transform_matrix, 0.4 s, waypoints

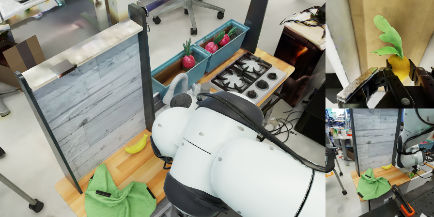R 582 -273 -43, 3 -41 -91, 100 10 -2, 29. Camera 182 290 910, 48 -43 -76, -67 -74 0
matrix: -0.095 0.995 0.026 0.582 0.906 0.098 -0.412 -0.273 -0.412 -0.016 -0.911 -0.043; gripper: 0.029

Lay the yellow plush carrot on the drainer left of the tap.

matrix: -0.216 0.965 0.147 0.583 0.878 0.258 -0.403 -0.233 -0.427 0.042 -0.903 0.043; gripper: 0.000
